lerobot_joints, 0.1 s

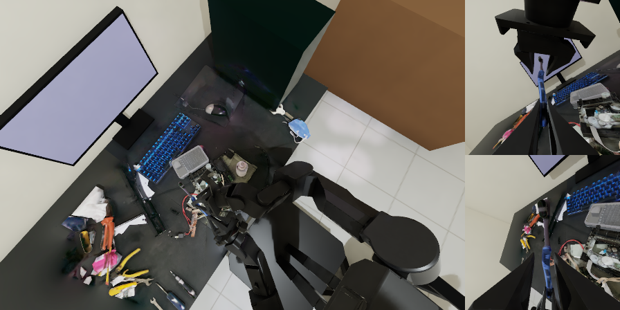R joints -42 10 47 -112 -65 -61 47, 480 39 255, 62 60 -50, 18 -73 -66, 32. L joints -3 0 -31 105 -47 23 -16, 413 55 205, 97 -4 26, 12 -82 -56, 11. Camera 381 -26 961, 15 -19 -97, -78 -63 0
{"right_j1.pos": -41.7, "right_j2.pos": 9.9, "right_j3.pos": 46.6, "right_j4.pos": -111.9, "right_j5.pos": -65.2, "right_j6.pos": -61.3, "right_j7.pos": 46.7, "right_grip.pos": 32, "left_j1.pos": -3.2, "left_j2.pos": -0.4, "left_j3.pos": -30.8, "left_j4.pos": 104.7, "left_j5.pos": -46.9, "left_j6.pos": 23.5, "left_j7.pos": -16.0, "left_grip.pos": 11}

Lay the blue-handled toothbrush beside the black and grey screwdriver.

{"right_j1.pos": -41.7, "right_j2.pos": 13.7, "right_j3.pos": 45.2, "right_j4.pos": -117.1, "right_j5.pos": -65.2, "right_j6.pos": -63.3, "right_j7.pos": 49.5, "right_grip.pos": 33, "left_j1.pos": -7.0, "left_j2.pos": -3.0, "left_j3.pos": -29.0, "left_j4.pos": 106.2, "left_j5.pos": -41.5, "left_j6.pos": 24.5, "left_j7.pos": -15.5, "left_grip.pos": 0}
